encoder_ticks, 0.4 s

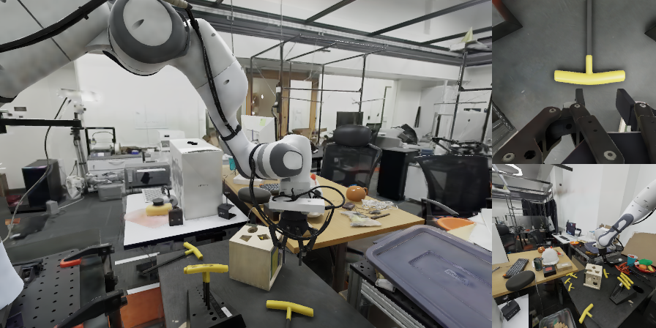R joints -6 55 -3 -87 -15 131 -38, 631 -135 145, -20 -20 -96, -64 76 -2, 40. Camera 183 -544 547, 57 80 -21, 82 -58 0
1983,2671,2012,1054,1872,3541,1620,40

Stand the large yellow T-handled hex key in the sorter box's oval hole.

1974,2674,2021,1064,1880,3526,1604,40
